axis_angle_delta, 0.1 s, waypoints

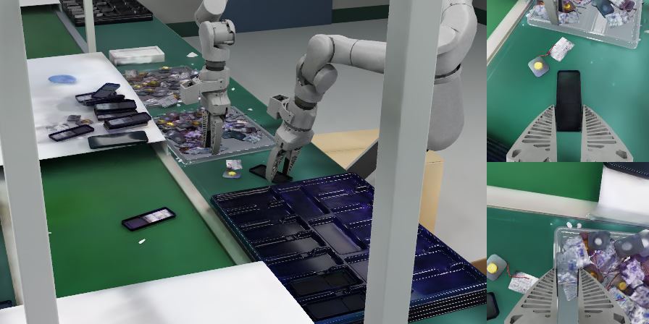R 514 -142 31, 4 -5 -100, 12 -99 6, 39. L 400 78 22, 12 -35 -93, -94 -35 1, 51. Camera 1126 1698 837, -33 -85 -40, -93 36 0

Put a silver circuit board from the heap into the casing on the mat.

right position: 0.0 0.0 0.0; rotation: -0.31 0.93 -0.19 0.4; gripper: 3.1
left position: 0.0 0.0 0.0; rotation: -0.49 -0.75 0.44 0.3; gripper: 5.7
